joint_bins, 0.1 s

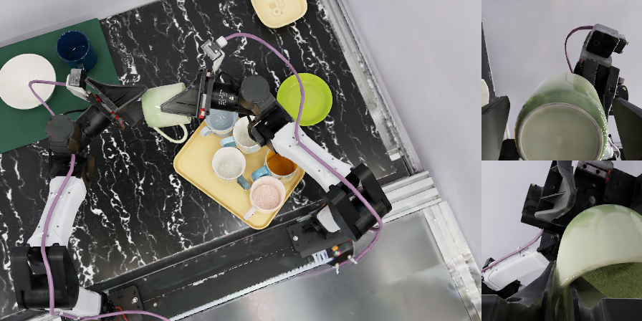R joints 20 85 55 35 -42 75, 343 -31 325, 47 88 8, 33 -9 -94, 9. L joints -19 101 65 35 45 -91, 397 12 284, 43 -90 -1, 2 0 100, 89. Camera -20 -58 1306, 20 -7 -98, -35 -94 0

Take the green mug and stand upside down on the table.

128 128 128 128 128 128 0 128 128 128 128 133 128 255
